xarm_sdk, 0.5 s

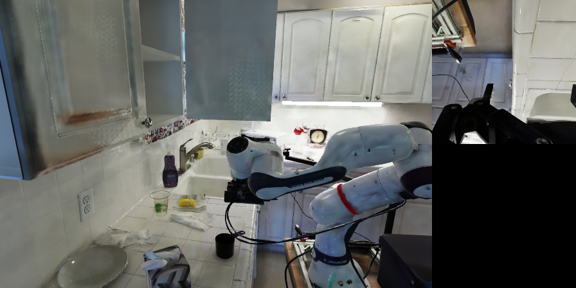R 320 -58 376, -14 -58 -80, 98 -17 -5, 84. Camera 374 864 826, 8 -97 -23, -100 -8 0
arm.set_servo_cartesian([320.2, -57.7, 376.0, -176.2, 36.3, 82.6])
arm.set_gripper_position(850)

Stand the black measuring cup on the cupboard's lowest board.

arm.set_servo_cartesian([387.3, 55.2, 324.3, -175.0, 51.5, 93.3])
